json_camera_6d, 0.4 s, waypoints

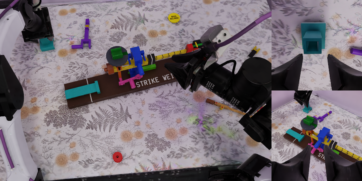R 89 -70 603, -76 -56 33, 65 -67 35, 25. L -336 -190 907, -9 -5 99, 97 -21 8, 44. Camera 813, -1 -42 -91
{"right": {"position": [0.089, -0.070, 0.603], "rotation": [-0.031, -0.481, -0.876, 0.653, -0.674, 0.347], "gripper": 0.025}, "left": {"position": [-0.336, -0.190, 0.907], "rotation": [-0.209, -0.975, -0.073, 0.973, -0.214, 0.080], "gripper": 0.044}}

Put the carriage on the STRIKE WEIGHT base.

{"right": {"position": [0.092, -0.065, 0.602], "rotation": [-0.076, -0.457, -0.886, 0.632, -0.709, 0.312], "gripper": 0.026}, "left": {"position": [-0.346, -0.195, 0.908], "rotation": [-0.216, -0.972, -0.092, 0.969, -0.225, 0.104], "gripper": 0.046}}
